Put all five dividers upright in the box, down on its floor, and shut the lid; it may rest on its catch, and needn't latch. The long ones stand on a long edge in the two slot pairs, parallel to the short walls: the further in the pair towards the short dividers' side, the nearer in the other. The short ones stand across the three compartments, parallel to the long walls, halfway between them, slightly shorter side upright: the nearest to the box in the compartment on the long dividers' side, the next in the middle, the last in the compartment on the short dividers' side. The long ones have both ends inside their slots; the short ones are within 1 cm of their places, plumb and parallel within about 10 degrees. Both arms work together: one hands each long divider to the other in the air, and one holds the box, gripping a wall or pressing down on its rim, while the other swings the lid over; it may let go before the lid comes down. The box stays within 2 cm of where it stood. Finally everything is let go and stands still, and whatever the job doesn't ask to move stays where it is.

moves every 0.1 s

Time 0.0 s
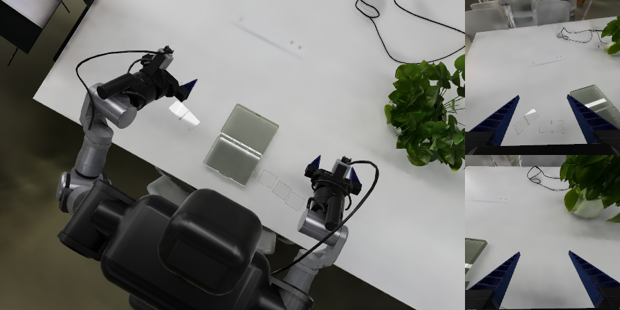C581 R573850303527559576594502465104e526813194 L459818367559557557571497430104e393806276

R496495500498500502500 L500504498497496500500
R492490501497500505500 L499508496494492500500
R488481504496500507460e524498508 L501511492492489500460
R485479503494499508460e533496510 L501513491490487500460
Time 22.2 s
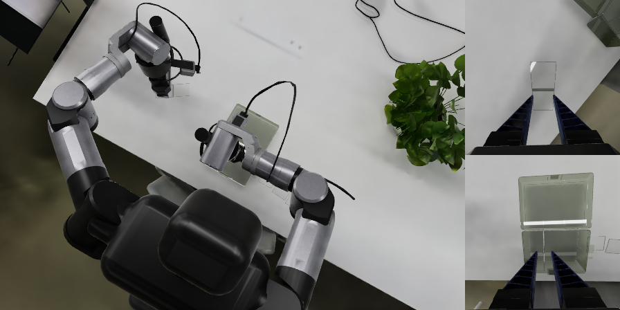C581 R489856313505598519587505451031e539768268 L442854358513597482508481402044e400765321

R501481500501499503500 L524495474488487493500
R502481499502499504500 L523495474487488493500
R502482498503500504500 L523495474487488493500
R502482498503500505500 L522495474488487493500
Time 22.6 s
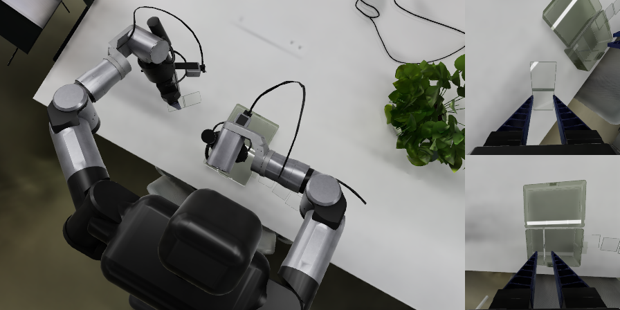C581 R490849313500597522587511451031e546765267 L452852347528591469523462410044e400767320

R502484499503499506500 L523495473488488493500
R502486498502499506500 L523495473488488493500
R502487497502499506500 L523495474488488493500
R502486498503499506500 L523495473488488493500
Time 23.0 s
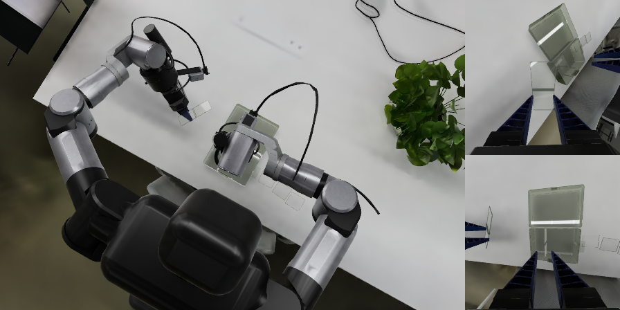C581 R492842312492596526586520453031e553763263 L461849337543581460534445424044e397771317

R502486497503500506500 L524495473488488492500e491516488
R501487497502500506500 L523495473488488492500e491517487
R502487498502499506500 L524494473487488492500
R502486498503499505500 L524494473488488493500
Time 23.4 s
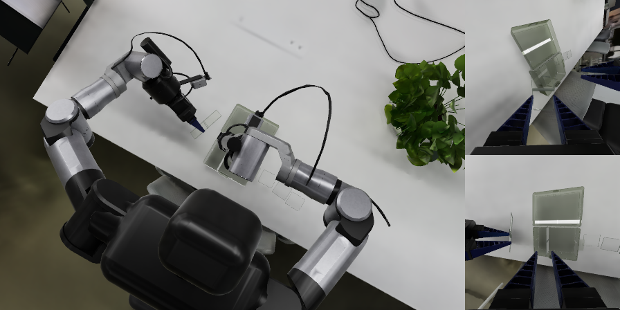C581 R493837312484594530584528454031e560762259 L471847326559568457540429442044e392776312

R502486498503500505500 L524494472488488493500
R501487498503500506500 L523494472488488492500
R502488498502500506500 L523494473487488492500
R502489498502499506500 L522494472487488493500
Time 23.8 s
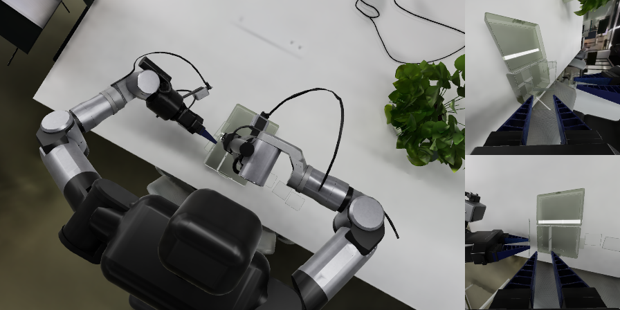C581 R494832311477592533582537455031e565762255 L481845316573554458541416463044e388782306

R500494501503499506500 L520495476489490494500
R499499502503500505500 L517495479491492494500
R496510504 L513496486494494496500e496513485
R495516506 L507498490496496497500e497510488
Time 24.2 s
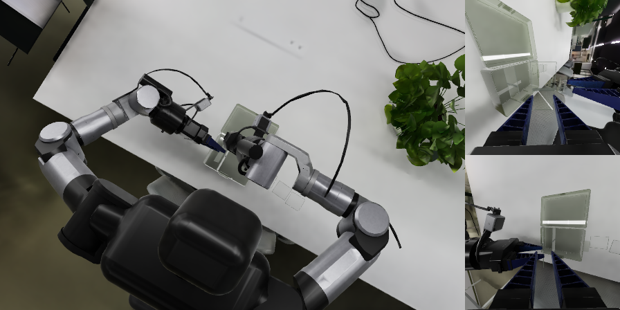C581 R493833313472589536580542457031e568763252 L487844308581544461538410478044e386786300

R495516504 L505497495498498498500
R496513504 L502499497
R496511504 L502499498
R497510503
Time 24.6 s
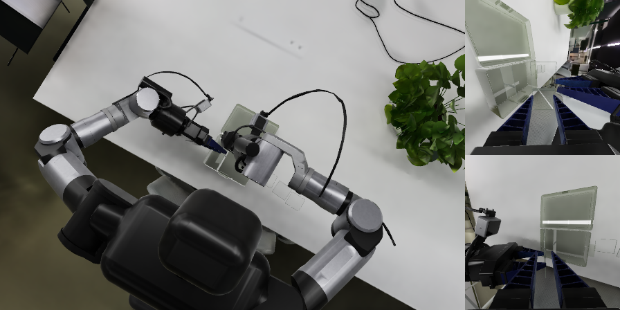C581 R492838315472589536580542457031e565766253 L487843308582543462538410479044e385787299

R498508502
R498506501
R498506501
R498507502
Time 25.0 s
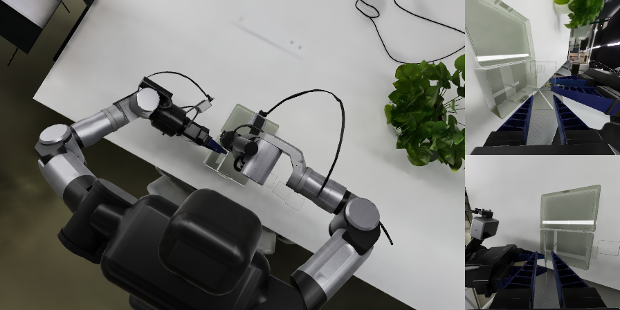C581 R491840315472589536580542457031e564768254 L488843307582543461538410479044e385787299

R498507502
R499505501
R499503500e498506499
R500502499e498506499
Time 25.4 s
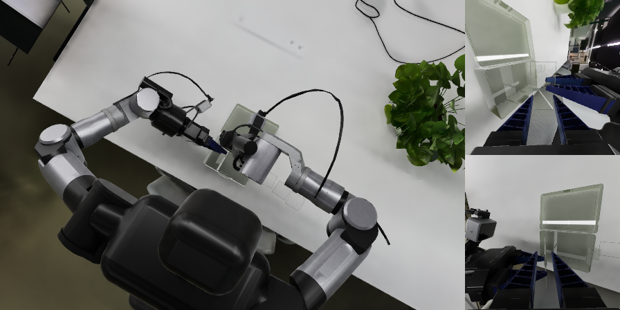C581 R490841316472589536580542457031e563769254 L488843307582543461538410479044e385787299

hold
hold
hold
R500500500499500500468
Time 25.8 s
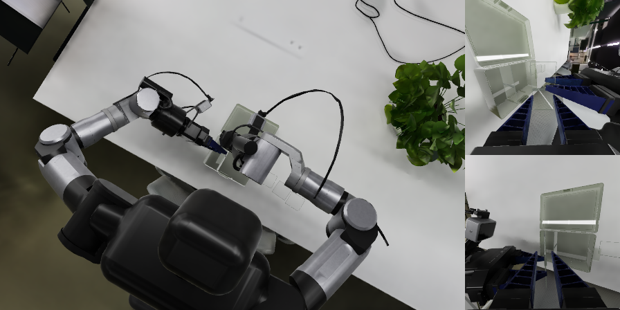C581 R490842316472589536580542457025e563770254 L488843307582543461538410479044e385787299

R500500500500500500469
R500500501500500500482
hold
L500500500500500500519
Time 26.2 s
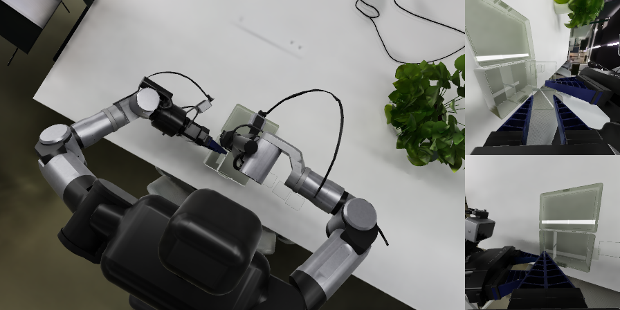C581 R491842316472589536580542457001e563770254 L488843307582543461538410479047e385787299

L500500501500500500519
L490494505500500500512
L480489510
R502501498498500497499 L472488516501502501500
